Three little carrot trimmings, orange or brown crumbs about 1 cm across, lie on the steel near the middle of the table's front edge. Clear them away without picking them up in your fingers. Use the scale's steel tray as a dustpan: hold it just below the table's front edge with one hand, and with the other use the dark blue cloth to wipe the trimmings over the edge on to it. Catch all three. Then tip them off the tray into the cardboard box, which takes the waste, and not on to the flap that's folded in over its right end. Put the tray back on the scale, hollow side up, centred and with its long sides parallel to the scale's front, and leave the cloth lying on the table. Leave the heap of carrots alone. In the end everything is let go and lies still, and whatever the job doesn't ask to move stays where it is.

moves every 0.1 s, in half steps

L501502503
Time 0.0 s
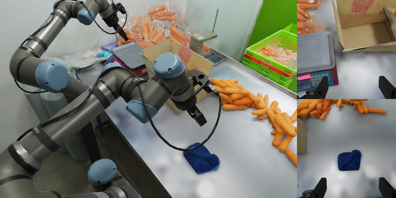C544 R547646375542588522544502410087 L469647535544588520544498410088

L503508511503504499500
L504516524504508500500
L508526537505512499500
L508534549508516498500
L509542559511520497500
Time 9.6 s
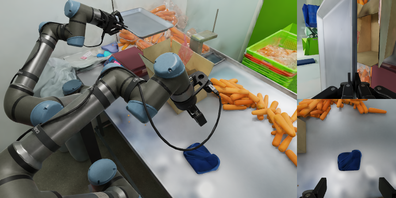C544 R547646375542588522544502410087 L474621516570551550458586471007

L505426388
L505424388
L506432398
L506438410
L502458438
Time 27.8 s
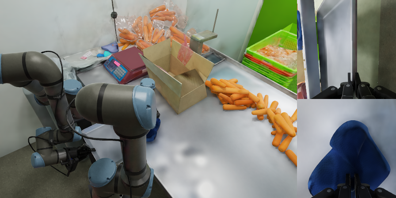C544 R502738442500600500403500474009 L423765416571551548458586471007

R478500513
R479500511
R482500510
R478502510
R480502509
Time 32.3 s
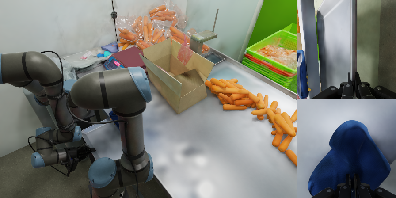C544 R461738462500600500476500403009 L423765416571551548458586471007

R484500488
R482500487
R488500493
R489500491
R488500493
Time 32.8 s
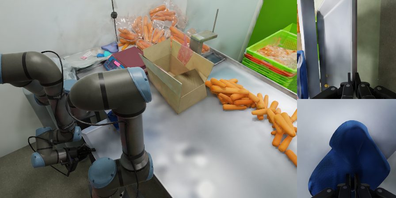C544 R458738460500600500476500403009 L423765416571551548458586471007

R486500489
R488500493
R491500492
R491502495
R494502494
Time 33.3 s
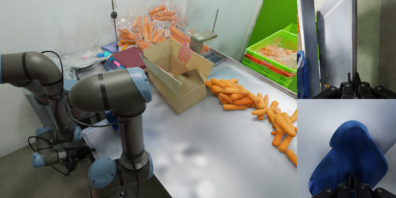C544 R456738458500600500476500403009 L423765416571551548458586471007

R502496501
R510490503
R515486509
R517486510
R511490509
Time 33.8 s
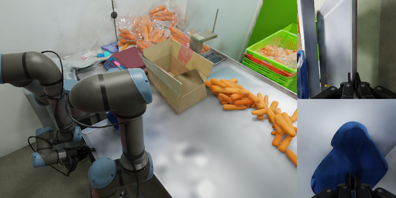C544 R458736460500600500476500403009 L423765416571551548458586471007

R505496503
hold
hold
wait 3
R533502511
R609508533
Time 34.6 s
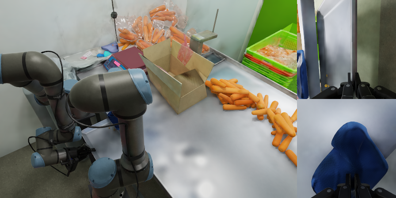C544 R462735461501600500476500403009 L423765416571551548458586471007

R683514545
R679516533
R601510514
R528506503
hold
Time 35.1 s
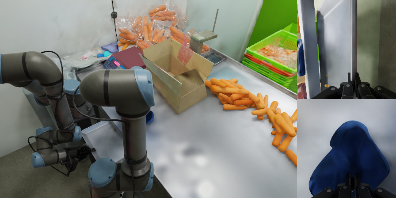C544 R487737466501600500476500403009 L423765416571551548458586471007

hold
hold
hold
R500500500500500500518
R500500500500500500518
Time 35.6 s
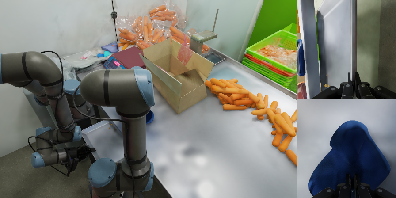C544 R487738466501600500476500403014 L423765416571551548458586471007

R500500500500500500518
R500500500500500500507
hold
hold
hold
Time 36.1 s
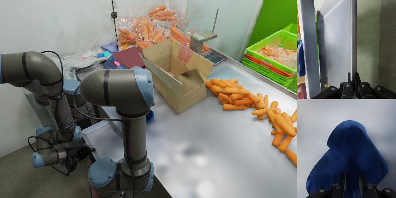C544 R487738466501600500476500403026 L423765416571551548458586471007

hold
hold
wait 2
R500488500500500500511
R500478500500500500511
R504452493500500500521
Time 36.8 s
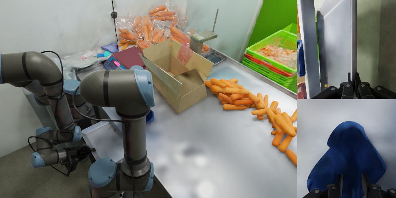C544 R487735466501600500476500403037 L423765416571551548458586471007

R510436487502500501511
R526422464502500501520
R540422445502500501510
R556424424500500500519
R561428415500500500510
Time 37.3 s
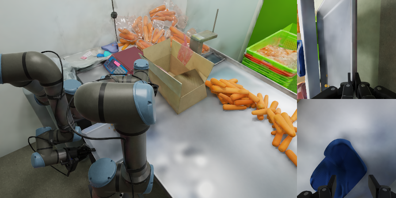C544 R494719456500600500476500403062 L423765416571551548458586471007

R564430410500500500518
R565428408500500500509
R565428408500500500519
R565428408500500500510
R564428410500500500511
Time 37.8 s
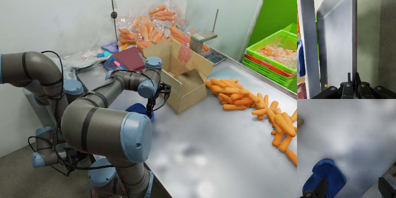C544 R509704436500600500476500403086 L423765416571551548458586471007

R564428410
R564428410
R564428410
R564428410
R564428410
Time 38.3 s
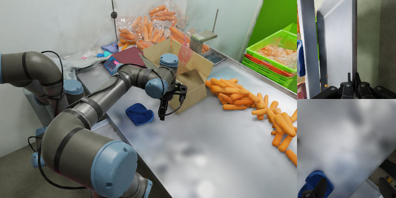C544 R523688415500600499476499403087 L423765416571551548458586471007

R564426410
R564426410
R564428410
R564430410
R565428408
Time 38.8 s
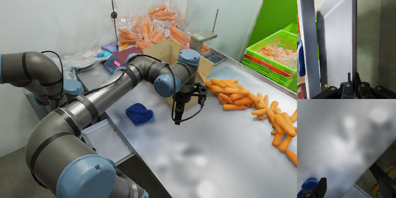C544 R537672395500600500476500403087 L423765416571551548458586471007

R564428410
R564430410
R564430410
R560434412
R558434416
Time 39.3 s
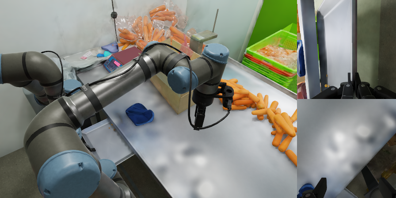C544 R551656376500600500476500403087 L423765416571551548458586471007

R544452435
R533464452
R513484478
R506492490
hold
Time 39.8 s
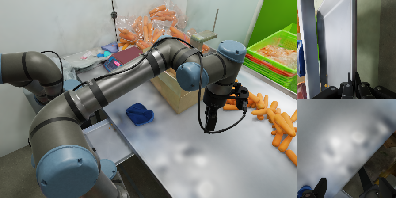C544 R557650368500600500476500403087 L423765416571551548458586471007

hold
L487502483
L457502448
L426502418
L426498425
L457500462
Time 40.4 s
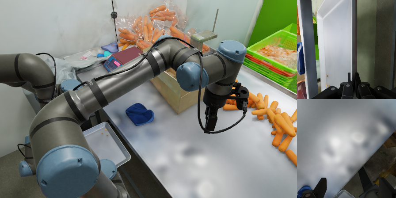C544 R557650368500600500476500403087 L412765404571552548458586471007

L486500492
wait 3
L499490502
L500480500
L500452500
L500434500
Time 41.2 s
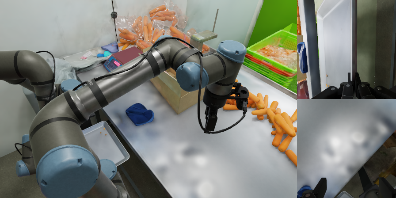C544 R557650368500600500476500403087 L411760404571551548458586471007

L502408501
L502398501
L513394510
L522398518
L543404538
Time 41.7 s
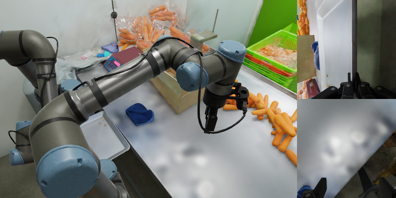C544 R557650368500600500476500403087 L414738406571551548457586471007

L553408551
L568414565
L571416569
L574418571
L572416570
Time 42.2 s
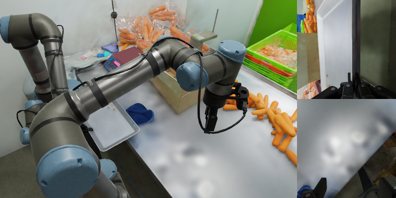C544 R557650368500600500476500403087 L428719421571552548457586471007

L574416571
L574416571
L574418571
L574418571
L575418573
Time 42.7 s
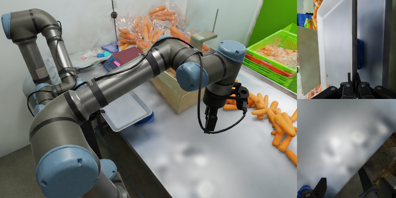C544 R557650368500600500476500403087 L445701436571552548457586471007

L575418573
L575418573
L575418573
L575420573
L574420575
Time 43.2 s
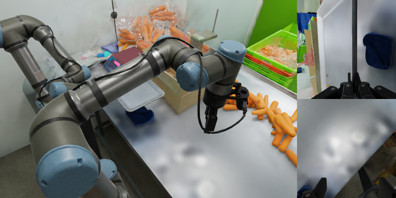C544 R557650368500600500476500403087 L461683453571552548457586471007

L575420573
L575420573
L577420574
L577420574
L573422572495500501494
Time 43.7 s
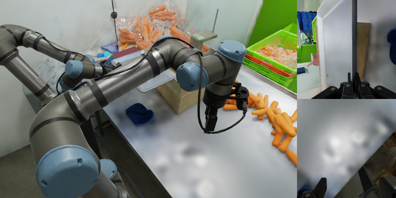C544 R557650368500600500476500403087 L478666469571552548457585471007

L569426568489500503494
L561434561480500506494
L556442555473500509494
L552446550467500513494
L550448549465500516494
